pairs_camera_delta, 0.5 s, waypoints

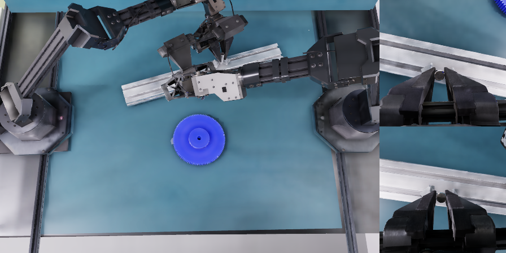R -22 -139 964, -22 -20 95, 88 -45 11, 11. L 96 -205 984, 27 71 65, -86 48 -17, 10. Camera 954, 0 -28 -96

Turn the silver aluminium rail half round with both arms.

R: position x=+0 y=-12 z=-3 rotation rx=+0.7 ry=-0.2 rz=+0.5 grip=-11 | L: position x=+6 y=+10 z=-13 rotation rx=-0.9 ry=+1.5 rz=+0.6 grip=-10
